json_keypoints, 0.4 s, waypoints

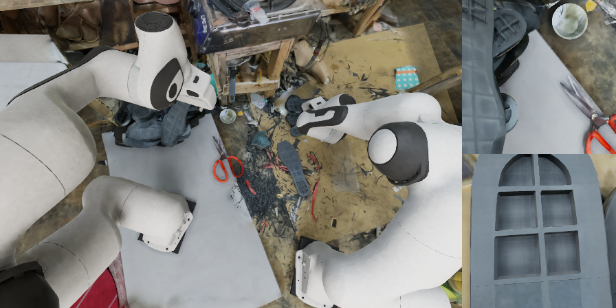R 588 -170 34, 14 14 -98, 70 69 20, 63. L 335 309 368, 1 0 -100, -1 -100 0, 78. Camera 41 66 922, 30 10 -95, 30 -95 0
{"right": {"points": [571.0, -187.4, 152.0, 559.0, -199.1, 26.1, 617.2, -141.9, 42.8]}, "left": {"points": [333.7, 308.7, 488.3, 334.4, 260.2, 368.1, 335.6, 358.1, 368.5]}}

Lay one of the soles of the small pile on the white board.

{"right": {"points": [569.4, -186.2, 177.0, 560.2, -195.3, 51.8, 612.8, -143.3, 67.0]}}
